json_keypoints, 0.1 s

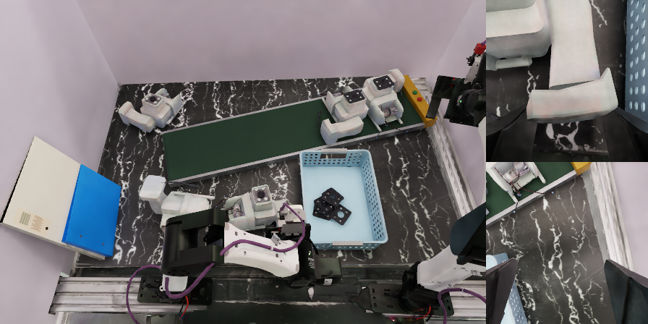R 399 -395 262, 68 -16 -72, -23 -97 0, 89. L 137 14 50, 82 10 -56, 9 -100 -3, 59. Camera -182 65 968, 52 7 -85, 5 -100 -5
{"right": {"points": [317.1, -375.6, 348.1, 411.0, -341.7, 262.0, 386.1, -447.9, 262.1]}, "left": {"points": [38.5, 2.5, 117.7, 140.7, -25.3, 48.8, 133.3, 53.5, 51.5]}}

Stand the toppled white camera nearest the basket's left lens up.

{"right": {"points": [317.2, -375.6, 348.2, 411.0, -341.4, 262.0, 386.0, -448.0, 262.0]}, "left": {"points": [35.9, 9.0, 112.3, 141.0, -17.6, 48.2, 133.1, 58.5, 49.4]}}
